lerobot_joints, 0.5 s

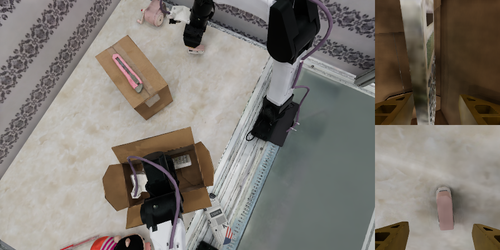R joints -20 110 89 -59 -8 -34, 386 -416 105, 21 6 -98, 26 -97 -1, 56. L joints -43 91 60 -36 1 -88, 249 44 89, 27 -27 -92, 62 -69 38, 38. Camera 171 6 767, 11 -17 -98, -89 -46 -2
{"right_j1.pos": -19.7, "right_j2.pos": 109.7, "right_j3.pos": 89.2, "right_j4.pos": -59.1, "right_j5.pos": -7.6, "right_j6.pos": -33.6, "right_grip.pos": 61, "left_j1.pos": -43.4, "left_j2.pos": 91.4, "left_j3.pos": 60.2, "left_j4.pos": -36.2, "left_j5.pos": 0.7, "left_j6.pos": -87.9, "left_grip.pos": 41}

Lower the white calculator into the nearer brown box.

{"right_j1.pos": -20.6, "right_j2.pos": 111.0, "right_j3.pos": 89.0, "right_j4.pos": -59.9, "right_j5.pos": -6.2, "right_j6.pos": -33.8, "right_grip.pos": 60, "left_j1.pos": -43.3, "left_j2.pos": 96.9, "left_j3.pos": 66.7, "left_j4.pos": -50.6, "left_j5.pos": 1.3, "left_j6.pos": -87.4, "left_grip.pos": 43}
